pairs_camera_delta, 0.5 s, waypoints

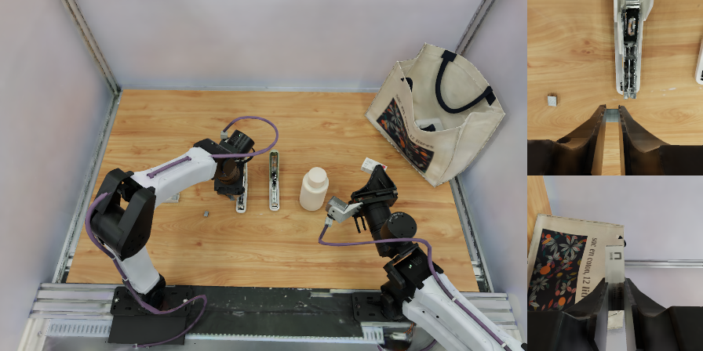R 270 -7 854, -20 -84 50, 0 -51 -86, 15. L -88 50 1003, 5 21 98, 100 5 -6, 12. Camera 970, -1 -50 -86

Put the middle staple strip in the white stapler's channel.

R: position x=+0 y=+0 z=+0 grip=-3 | L: position x=+17 y=-4 z=-5 rotation rx=+0.7 ry=-2.3 rz=-0.8 grip=-3
